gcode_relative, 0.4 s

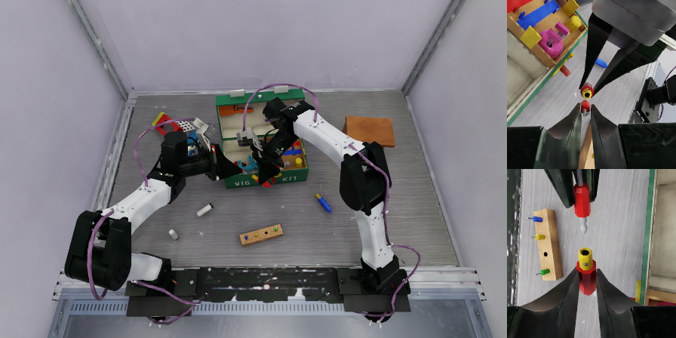R 282 14 134, -38 66 -65, 91 13 -40, 16. L 290 83 178, 37 -88 -28, -59 -46 66, 8. Camera -159 17 955, 50 2 -87, 0 -100 -2

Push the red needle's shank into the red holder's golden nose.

T1 G91 G1 X0.0 Y0.0 Z0.0 A0.0 B0.0 C0.0 S0.0
T2 G91 G1 X0.7 Y-5.3 Z-0.7 A0.6 B0.8 C-0.9 S0.0
